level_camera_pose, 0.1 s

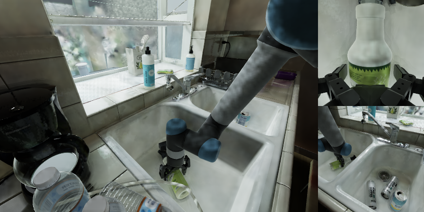R 70 593 345, 3 100 -8, 93 0 37, 85. Camera 370, 0 51 86, 100 1 0
R517648336503600492593500537085

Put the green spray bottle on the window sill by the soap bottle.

R517649336503600492593500538045
